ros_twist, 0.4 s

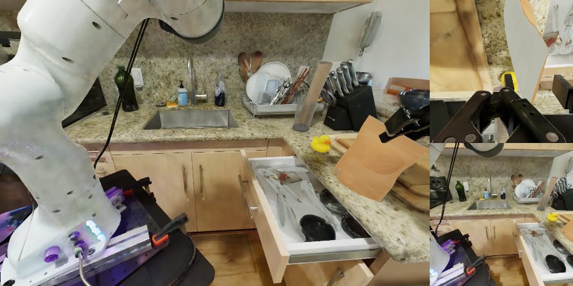R 567 -481 176, 41 40 -82, -69 72 1, 51. Camera 26 -439 346, 62 63 -46, 71 -70 0

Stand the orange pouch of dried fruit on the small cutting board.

twist: {linear: {x: -0.002, y: 0.002, z: 0.002}, angular: {x: 0.00, y: -0.01, z: 0.00}}
gripper: {position: 0.012}
